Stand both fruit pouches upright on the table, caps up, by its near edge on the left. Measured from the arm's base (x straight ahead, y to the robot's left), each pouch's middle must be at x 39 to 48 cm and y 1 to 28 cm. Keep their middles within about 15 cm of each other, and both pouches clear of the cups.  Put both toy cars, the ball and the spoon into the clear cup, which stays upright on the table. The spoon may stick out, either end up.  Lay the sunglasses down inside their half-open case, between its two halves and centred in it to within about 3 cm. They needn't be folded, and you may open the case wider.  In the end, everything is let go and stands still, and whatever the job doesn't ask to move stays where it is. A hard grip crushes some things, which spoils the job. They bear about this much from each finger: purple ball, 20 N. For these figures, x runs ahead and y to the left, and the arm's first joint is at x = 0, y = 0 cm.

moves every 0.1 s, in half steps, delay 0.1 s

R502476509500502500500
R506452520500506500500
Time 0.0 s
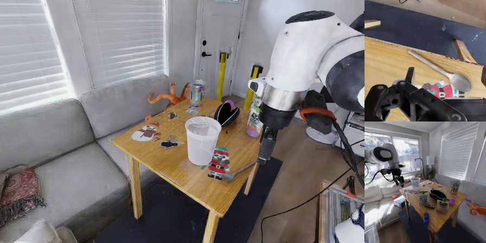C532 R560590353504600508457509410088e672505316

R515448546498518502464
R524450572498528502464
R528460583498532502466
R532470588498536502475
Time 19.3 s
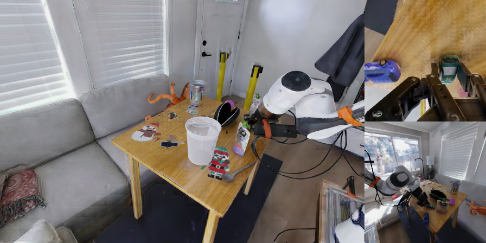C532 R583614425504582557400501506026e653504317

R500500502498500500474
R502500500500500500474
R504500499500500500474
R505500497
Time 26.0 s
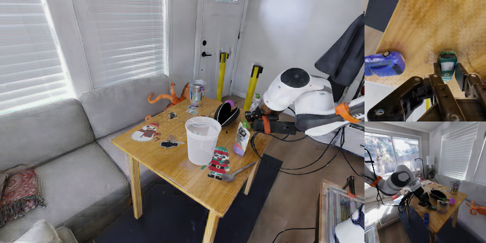C532 R586612428506582558401500510026e652504317

R501504496
R501504496
R501504496
R501504496
R503504496
R503504496
R503504496
R503504496
R503502496
R503502496
R503502496500500500515
R503502496500500500515
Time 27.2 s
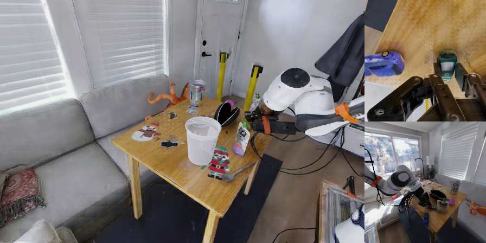C532 R585612428505582558400500510026e652504317

R503502496500500500515
R502500498500500500509
R502492502
R499488504
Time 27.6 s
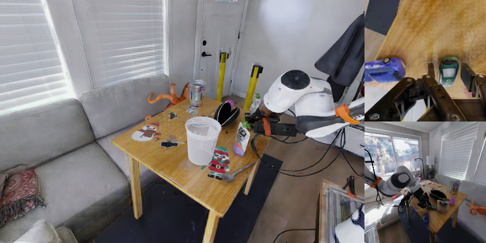C532 R586614427505582557400500510041e652504318

R499488504
R499488504
R499488504
R499490504
R502494502
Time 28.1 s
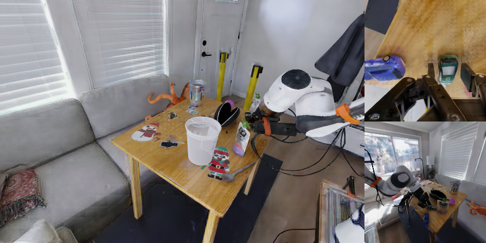C532 R586613427505582557400499510041e653504317

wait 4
R502506500
R502510500
R500510500
R500510500
R500510500498500498460
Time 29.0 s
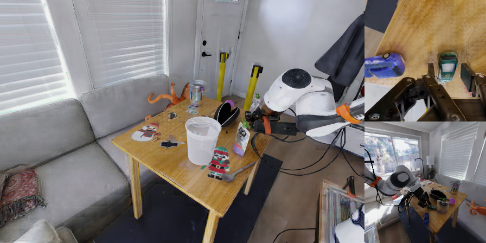C532 R586613428505582558400499510041e653504317

R500510500498500498460
R500510500498500498462
R500510500498500498471
R500508500498500498474
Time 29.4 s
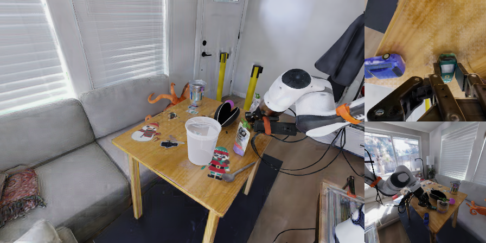C532 R586613428505582558400499510026e653504317

R500508500498502498474
R500508500498502498474
R500508498
R500508498
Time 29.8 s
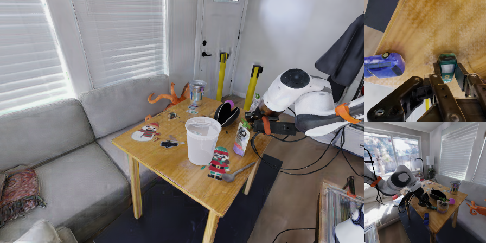C532 R586613428506582558400500510026e652504318

R501508496
R501508496
R501508496
R501508496
R501508496
R501508496
R501508496
R501508496
R501508496
R501508496
R508488479
R518466461
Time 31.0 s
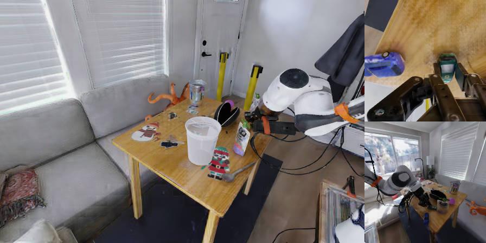C532 R586613428506582558400501510026e653504317

R522422449493508505490
R527378444486514509490
R515344446480520517490
R498328447478522520490
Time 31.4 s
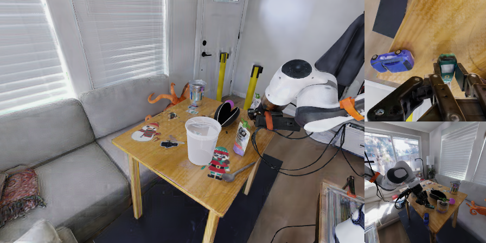C532 R589603423510585551402500519026e658505312

R456350436473524521490
R421378427471524523490
R402418428471520521490
R399444435474518517490
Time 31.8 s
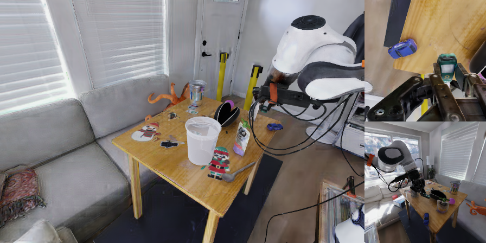C532 R582583414508591540405495532026e664506307

R399462441475518515490
R423476458481514513490
R423474458481514513490
R420470453481516513490
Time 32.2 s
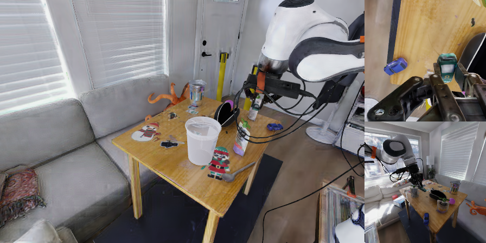C532 R571579407507595531409494540026e660505312

R409462445479516514490
R423466454483512513490
R421464454483512513490
R420464452481516515490
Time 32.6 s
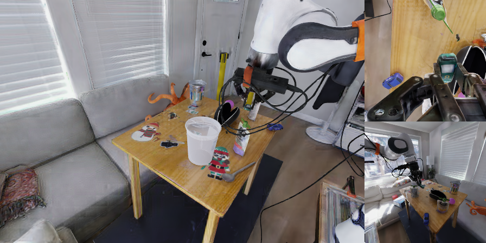C532 R561577402506597525412493547026e656504317

R411460444478518516490
R426464453481514513490
R424464452481512513490
R419462447481514515490
